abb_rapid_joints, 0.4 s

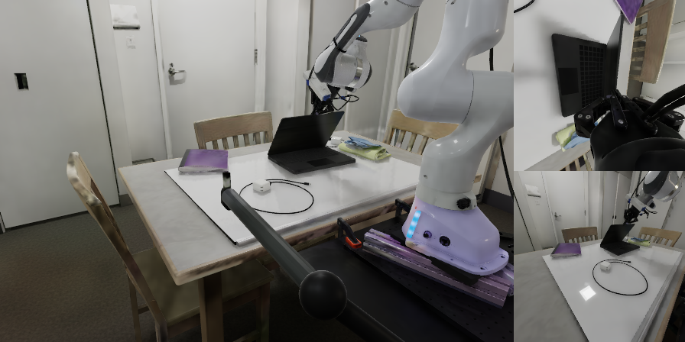R joints -46 19 33 -130 4 177 67, 648 -144 203, 54 2 -84, 84 0 54, 6. Camera -405 734 494, 80 -47 -37, -50 -86 0
MoveAbsJ [-46.3,18.8,32.9,-130.1,4.1,177.0,66.8], vmax, fine, tool0;
g_MoveTo 6.1;

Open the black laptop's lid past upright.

MoveAbsJ [-50.5,19.1,35.8,-133.1,4.4,181.1,63.8], vmax, fine, tool0;
g_MoveTo 0.1;
